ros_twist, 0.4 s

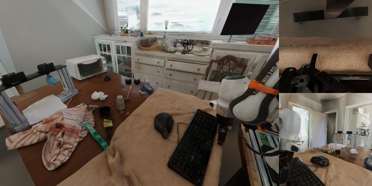R 234 -31 15, -17 4 -98, 7 100 2, 88. Camera 396 524 544, 45 -72 -53, -85 -53 0

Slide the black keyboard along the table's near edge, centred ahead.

twist: {linear: {x: 0.020, y: 0.000, z: 0.000}, angular: {x: 0.00, y: 0.00, z: -0.01}}
gripper: {position: 0.088}
